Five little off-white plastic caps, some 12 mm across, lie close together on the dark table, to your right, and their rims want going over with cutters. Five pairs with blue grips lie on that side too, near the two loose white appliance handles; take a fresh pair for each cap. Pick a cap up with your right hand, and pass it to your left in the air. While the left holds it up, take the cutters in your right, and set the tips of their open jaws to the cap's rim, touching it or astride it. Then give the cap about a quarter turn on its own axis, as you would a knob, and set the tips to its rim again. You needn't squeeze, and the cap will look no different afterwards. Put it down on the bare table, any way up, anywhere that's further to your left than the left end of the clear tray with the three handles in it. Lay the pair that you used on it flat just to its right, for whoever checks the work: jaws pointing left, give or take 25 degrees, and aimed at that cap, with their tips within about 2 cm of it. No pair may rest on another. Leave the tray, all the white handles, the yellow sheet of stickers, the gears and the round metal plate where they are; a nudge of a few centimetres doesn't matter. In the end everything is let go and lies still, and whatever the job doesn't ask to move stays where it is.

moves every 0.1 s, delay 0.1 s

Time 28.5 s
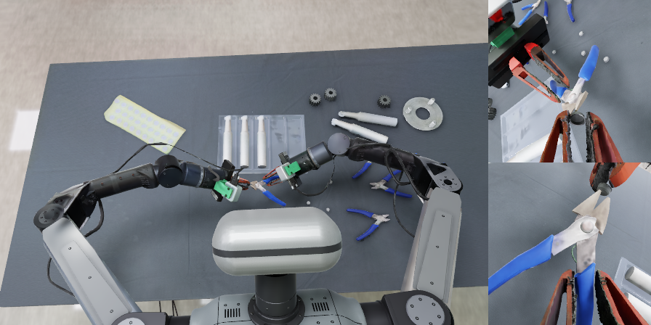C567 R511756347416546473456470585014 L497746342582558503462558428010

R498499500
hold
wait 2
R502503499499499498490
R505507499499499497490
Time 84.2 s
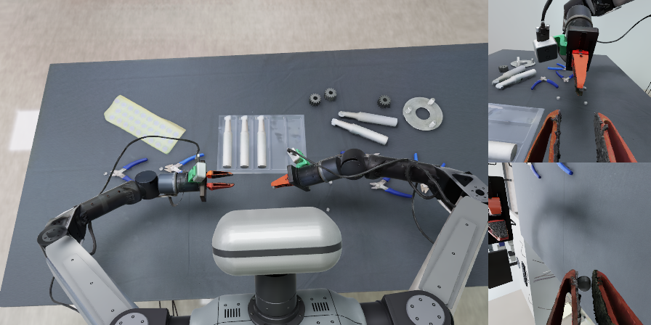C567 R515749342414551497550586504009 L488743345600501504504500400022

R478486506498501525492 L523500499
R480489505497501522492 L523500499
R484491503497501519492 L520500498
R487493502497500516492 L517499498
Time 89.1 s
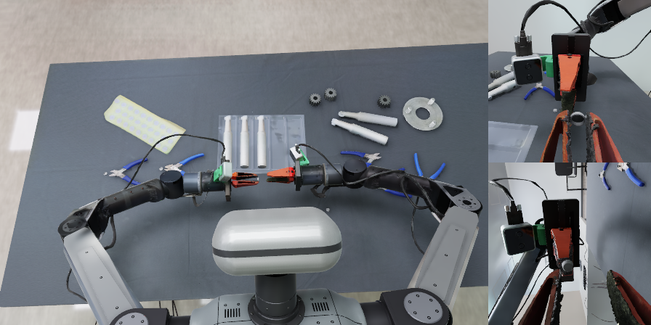C567 R515745346401515502514599495031 L504742345600500503503500400010

R553505515502513479500 L494501500492500506490
R543506512501511481500 L491500501488499510490
R539505510501510481500 L488500502485497513490
R547508513501512477500 L490499502487497513490
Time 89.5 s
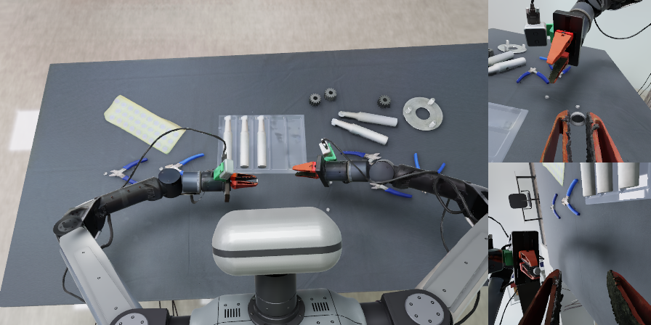C567 R532748351410541517539591489031 L504744344600509502504486401010

R554510515501514473500 L491499502488497513490
R564513519501519467500 L493500501488497512490
R569514521500522463500 L494499501488496511490
R567515521500522463500 L494500501488495511490
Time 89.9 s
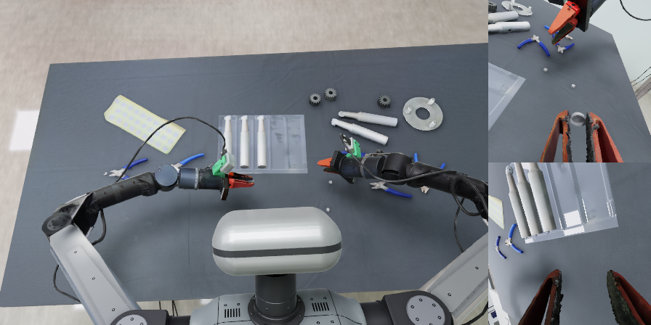C567 R557756359445576535572564473031 L500745343596529503514463408010

R564517521500522463500 L495500500489495512490
R558522519501522463500 L495501499488494513490
R552526518501522464500 L496502498487494513490
R539531514500518472500 L496502498489495511490
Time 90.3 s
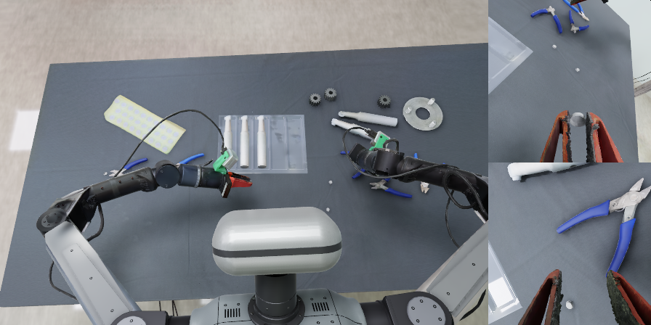C567 R586763368508588546582521446031 L499746343589545504530448420010

R525533510499513479500 L497502498491495510490
R512529504499507489500 L499502497494497507490
R503525501499502496500 L501501498497499505490
R501514500 L500501499498499503490
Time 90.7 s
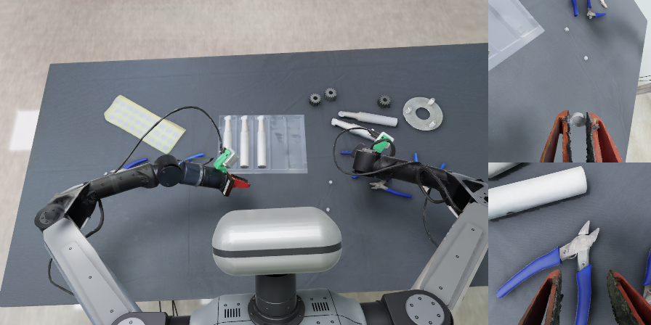C567 R597772372537582543575502434031 L497747343583555503541442429010

R501506500
R499502500
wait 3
R500510500
R501519499501499500500
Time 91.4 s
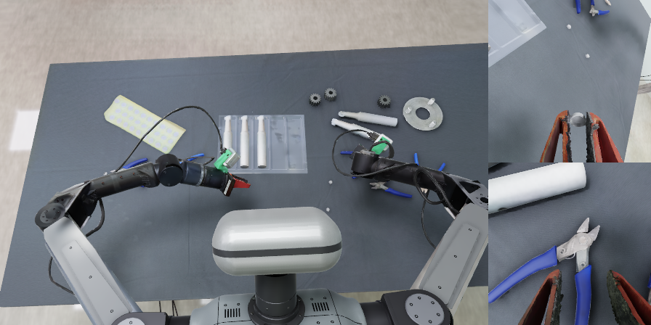C567 R597775372538582543574501433031 L497747342582557503543442431010

R501524497
R501524496
R500516498
R499510499
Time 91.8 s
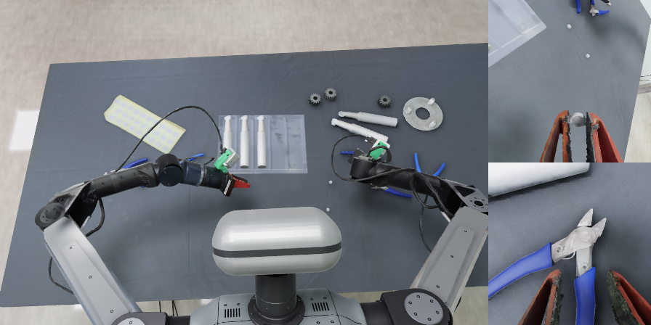C567 R598783372537582544575501434031 L497747342582557503543442431010

R499504500
hold
hold
hold
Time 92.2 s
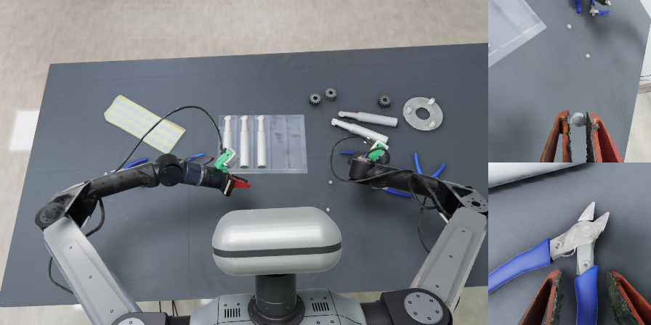C567 R598785372537582544575501434031 L497747342582557503543442431010

R500500500500500500468
R500500500500500500468
R500500500500500500482
R500500500500500500485
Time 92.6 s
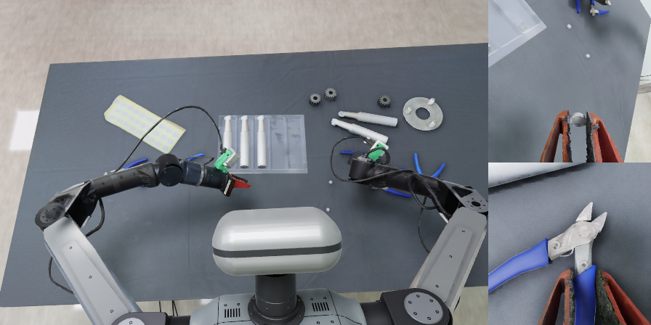C567 R598785372537582544575501434016 L497747342582557503543442431010

R500500500500500500485
R500500500500500500485
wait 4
R497487499
R494473498
R480460495493486503490
R470454494486473504490
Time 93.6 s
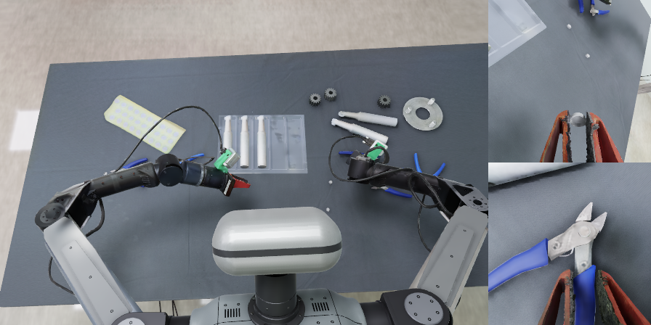C567 R594781370535584542578499437016 L497747342582557503543442431010

R467460494484463506490
R466469496485458508490
R468477494487457509490
R468481494490457510490
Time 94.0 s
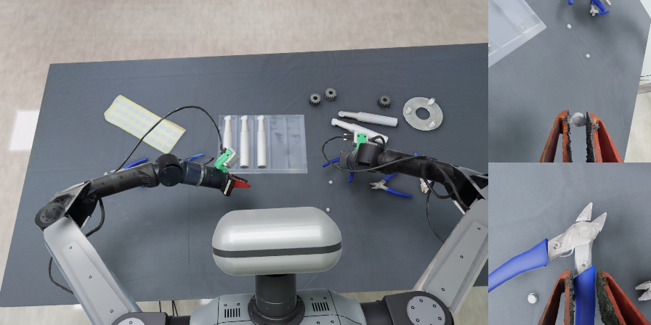C567 R579769365506595531600497491016 L497747342582557503543442431010

R467485493494457513490
R467488493497457514490
R468490492500457516490
R467491493502458517490
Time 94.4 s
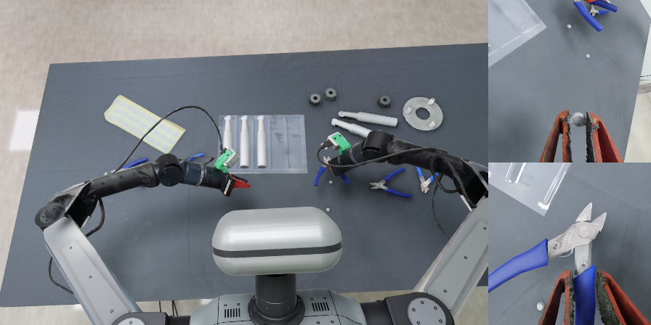C567 R564764360472595515582516556016 L497747342582557503543442431010

R465493492506459519490
R462494492508460521490
R460497490510462523490
R460498490512464524490
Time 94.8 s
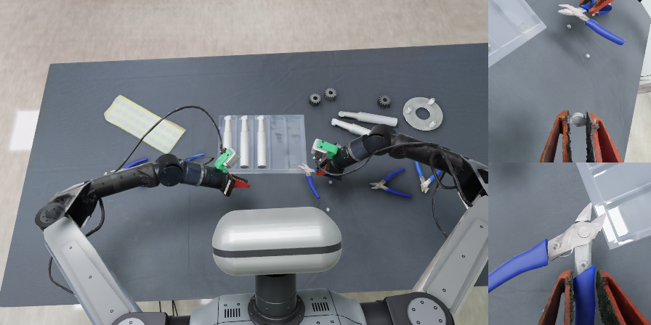C567 R549760356442582496526523594016 L497747342582557503543442431010

R459499489515467525490
R457499489516469527490
R454499488517472529490
R451499487519473530490
